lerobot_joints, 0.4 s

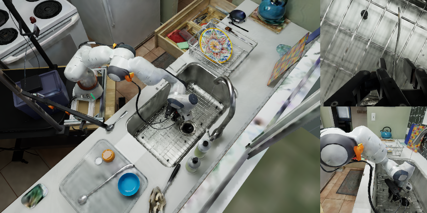R joints -24 51 3 -85 -2 119 0, 579 -230 -200, -28 11 -95, 36 93 0, 33. Camera 434 -866 1230, 3 45 -89, 100 -7 0
{"j1.pos": -23.8, "j2.pos": 51.2, "j3.pos": 3.1, "j4.pos": -84.6, "j5.pos": -2.0, "j6.pos": 119.4, "j7.pos": -0.3, "grip.pos": 38}

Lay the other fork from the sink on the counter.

{"j1.pos": -23.7, "j2.pos": 50.3, "j3.pos": 3.0, "j4.pos": -86.1, "j5.pos": -2.1, "j6.pos": 120.5, "j7.pos": -0.1, "grip.pos": 0}
